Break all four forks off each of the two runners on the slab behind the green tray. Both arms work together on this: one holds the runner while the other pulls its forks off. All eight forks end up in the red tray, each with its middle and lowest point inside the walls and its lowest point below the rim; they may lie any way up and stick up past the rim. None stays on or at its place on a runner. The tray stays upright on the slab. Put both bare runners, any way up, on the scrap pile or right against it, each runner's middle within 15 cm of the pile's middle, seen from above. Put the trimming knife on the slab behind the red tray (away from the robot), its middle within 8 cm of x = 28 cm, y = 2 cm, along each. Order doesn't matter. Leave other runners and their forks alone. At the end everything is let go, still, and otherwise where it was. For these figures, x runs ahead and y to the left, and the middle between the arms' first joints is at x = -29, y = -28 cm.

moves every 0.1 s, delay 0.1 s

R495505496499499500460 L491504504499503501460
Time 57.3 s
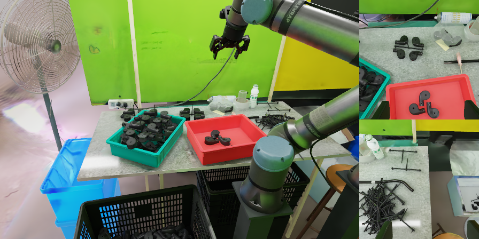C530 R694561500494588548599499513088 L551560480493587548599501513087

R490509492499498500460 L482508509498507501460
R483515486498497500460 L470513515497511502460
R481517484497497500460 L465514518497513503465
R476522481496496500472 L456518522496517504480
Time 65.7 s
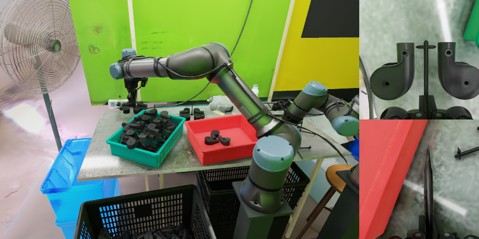C530 R617653469470593520580514558012 L436643541500600500491500400005

R501442505 L514436497
R488442517500495501490 L523451495497488495495
R478448528500489501490 L526468493494476489495
R463470543500481500490 L533484492492468485495
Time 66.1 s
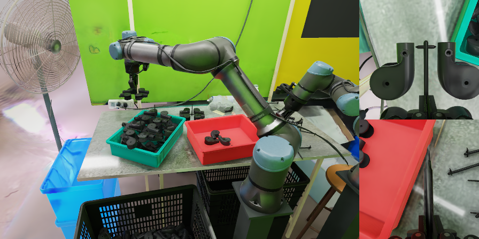C530 R616633472468593519578514561012 L442622539504600498500498400005

R458487548500477500490 L539492491492469484495
R453501553500475500490 L542495489492470484495
R453500553500475500490 L543495489492470484495
R452501553500474500490 L542494488492469484495
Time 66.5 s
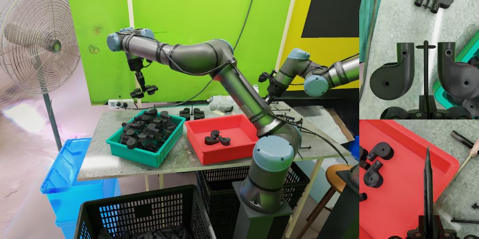C530 R600627490464593509557514581012 L456618536526596493537484409005

R453501552500474500490 L543492489492469485495
R453502552500474500490 L542494487492469484495
R454502552500474500490 L542494486492469484495
R453506551500473500490 L540496484492469484495
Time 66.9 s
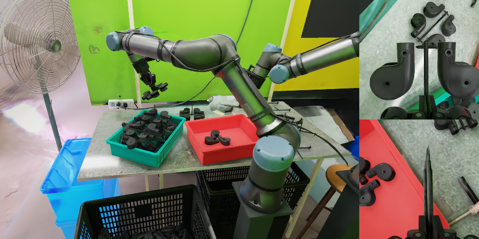C530 R583628510463593497527514595012 L472615531547588498564464432005

R454510550500472500490 L540496483492469485495
R460530539500471500490 L538497481492469485495
R468546528500470500490 L537498480492469485495
R480555511500473500490 L536500478492469484495
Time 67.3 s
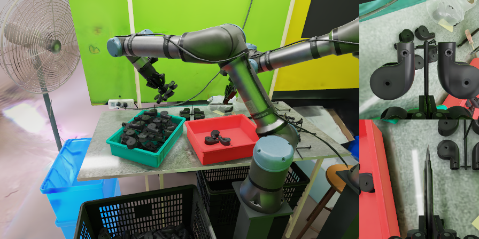C530 R566638528468593482486514598012 L489614524563577513576442470005

R487552504500478500490 L536501477492469484495
R493544498500483500490 L534501475492469485495
R493538498500486500490 L533502474492469485495
R495527498500490500490 L531503473492470485495
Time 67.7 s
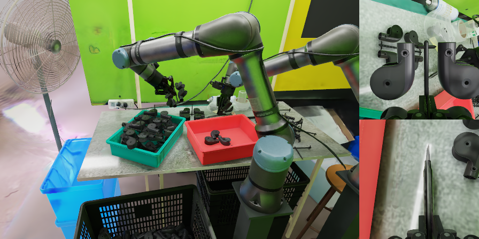C530 R563653529472593475464514592012 L500614516568567529569428502005

R496521499500493500490 L530504474492471485495
R497509499500496500490 L524503478494476488495
R498505499 L520503482495480490495
L510502490498489495495
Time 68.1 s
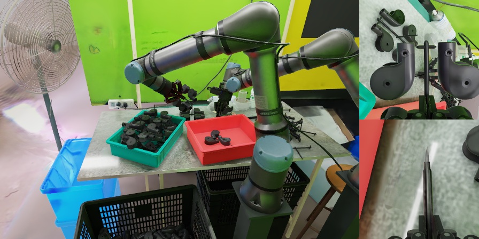C530 R562660529474593473457514589012 L511615507566559547550419531005

L504501496499496498495
hold
hold
hold
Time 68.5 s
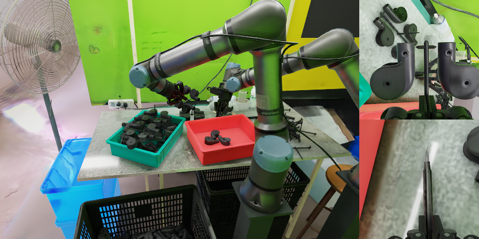C530 R561660528475593473457514589012 L512615505564558550546418535005

hold
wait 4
R500499501500500500536
R500498501500500500536
R503490503500500500536
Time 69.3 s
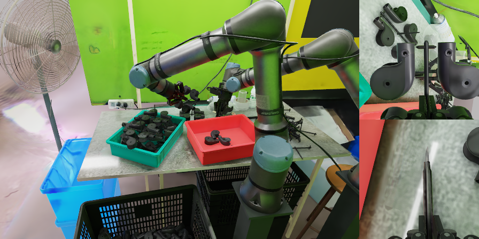C530 R561660528475593473457514589018 L512616505565557550546418535005

R505482505500500500524
R508467509500500500511
R508458510
R504450508499504500500
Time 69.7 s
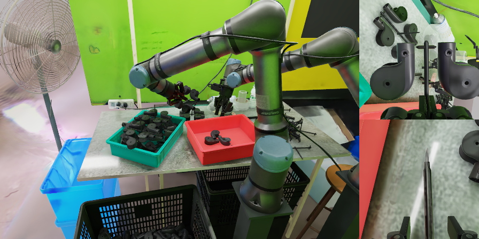C530 R563653530475593472456515589048 L512616505565557550546418535005

R499448506497508499500
R488450503491520497500
R480455502487528495500
R471459500484533494500
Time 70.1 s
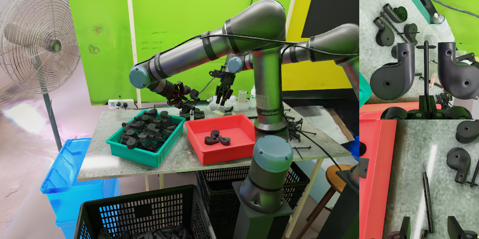C530 R561635532473592470471522593048 L512616505565557550546418535005

R469462499484533494500
R468464498484533494500
R468465497485533494500
R469466498485532494500
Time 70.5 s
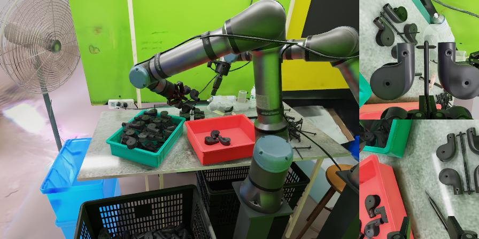C530 R550621532466587465514542590048 L512616505565557550546418535005

R469466498484532494500
R468468496484533494500
R467469494484533494500
R461469484489524496500
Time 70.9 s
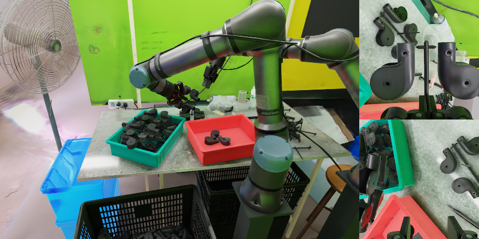C530 R538609531457583464551555566048 L512616505565557550546418535005

R455466477493514498500
R453480469498505500500
R456493468
R466513474
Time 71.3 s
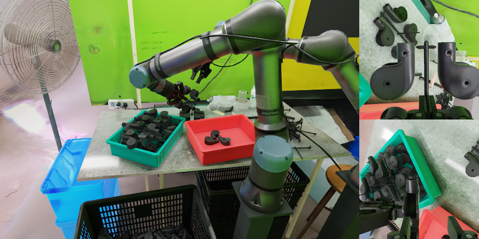C530 R522599522453581465563558551048 L512616505565557550546418535005

R475525481
R485526489
R489522490
R494511495
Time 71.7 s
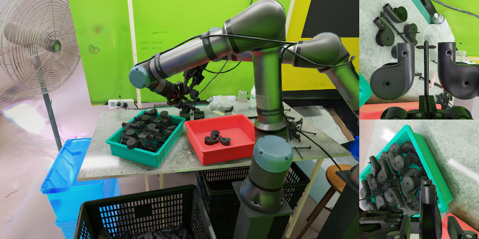C530 R513606515453581465563559551048 L512616505565557550546418535005

R497505498
hold
hold
hold
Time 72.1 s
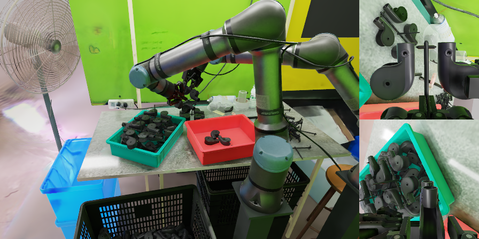C530 R512608515453581465563558551048 L512616505565557550546418535005

hold
R501502500500500499460
R500504499500500499460
R500504499500500500460
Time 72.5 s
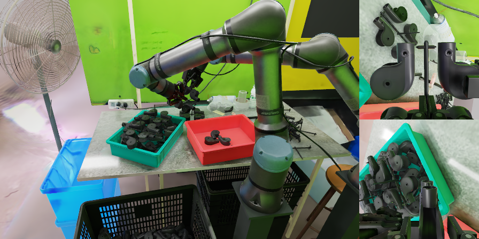C530 R512609515453581465563558551039 L512616505565557550546418535005

R499502499500500500470
R500496504499500500474
R501490510499500500474
R508491518500499500474
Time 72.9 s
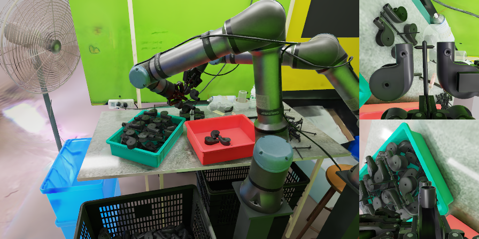C530 R512609515454581465564558551026 L512616505565557550546418535005

R516494525
R531505529
R539512531
R553519514501499496490
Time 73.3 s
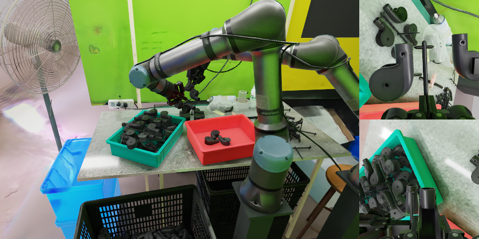C530 R519608524454582465564558551026 L512616505565557550546418535005

R559519497502498492490
R559519472503496487490
R554518460503496486490
R550517449503495485490
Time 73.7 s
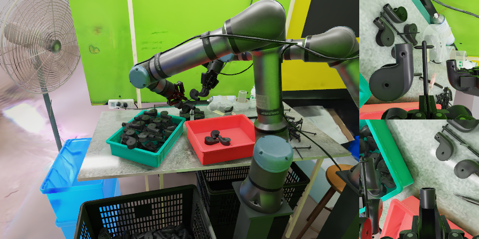C530 R540617521465587465568549554026 L512616505565557550546418535005

R550518449503495485490
R550518449503495484490
R550518449503495484490
R548522451503495484490
